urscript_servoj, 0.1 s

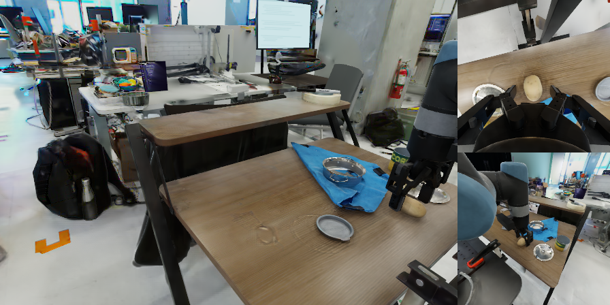R joints -210 -56 124 -159 -90 159, 484 -130 26, 0 -1 -100, 16 99 -1, 76. Camera 275 434 340, 77 -47 -43, -50 -86 4
servoj([-3.6711, -0.9696, 2.1682, -2.7714, -1.5737, 2.7679])
rq_move(28)

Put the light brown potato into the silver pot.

rq_move(148)
